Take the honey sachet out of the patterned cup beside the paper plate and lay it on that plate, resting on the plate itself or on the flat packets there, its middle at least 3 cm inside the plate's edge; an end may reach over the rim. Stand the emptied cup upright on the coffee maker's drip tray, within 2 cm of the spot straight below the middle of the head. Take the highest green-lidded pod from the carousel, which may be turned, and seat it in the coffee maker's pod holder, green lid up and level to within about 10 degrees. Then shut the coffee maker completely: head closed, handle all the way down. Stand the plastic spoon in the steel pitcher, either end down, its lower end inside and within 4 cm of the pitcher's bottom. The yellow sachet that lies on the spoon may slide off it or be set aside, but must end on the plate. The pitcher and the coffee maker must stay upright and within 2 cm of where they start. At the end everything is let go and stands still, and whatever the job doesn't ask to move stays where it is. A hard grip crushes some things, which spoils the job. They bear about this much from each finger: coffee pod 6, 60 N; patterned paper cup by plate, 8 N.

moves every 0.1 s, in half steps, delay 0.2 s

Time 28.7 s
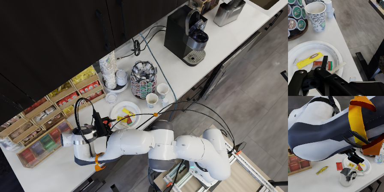C564 R470788342574553542548503412089e526707294

R613488559509458482500
R606488555506460483500
R605494559508458483500
R603498560508456483500
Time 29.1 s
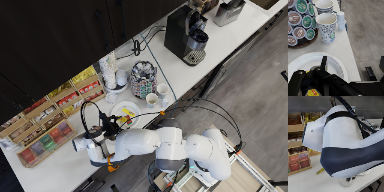C564 R481789350569545556562503421089e533697293

R593500556508460485500
R591506557509460488500
R588512561511458488500
R581512557511460490500
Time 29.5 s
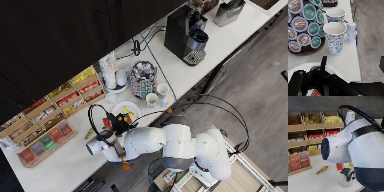C564 R492792358562538569574502433089e539690294

R578518558511460490500
R573520557511462490500
R567520554511464490500
R553512538508472494500
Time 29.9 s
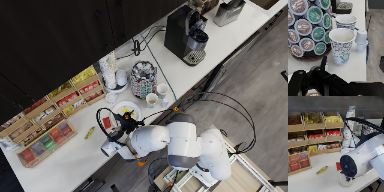C564 R501797368551530581584502446089e543686294

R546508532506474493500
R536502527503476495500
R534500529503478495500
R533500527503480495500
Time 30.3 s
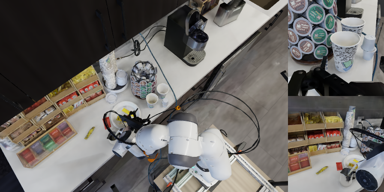C564 R506801373542525587590502456089e544686295

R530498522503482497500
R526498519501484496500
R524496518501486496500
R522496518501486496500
